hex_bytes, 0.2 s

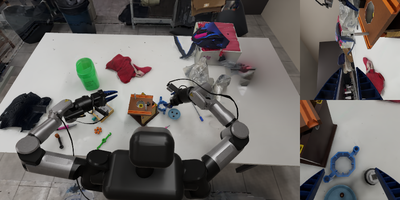R 124 948 629, -51 77 38, 56 -3 83, 96. L -214 832 597, 81 21 54, -16 98 -14, 27. Camera 1051, 0 83 55, 100 0 0

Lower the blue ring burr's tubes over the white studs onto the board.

7F37DA8448167A48110C8800800800800800800BB1
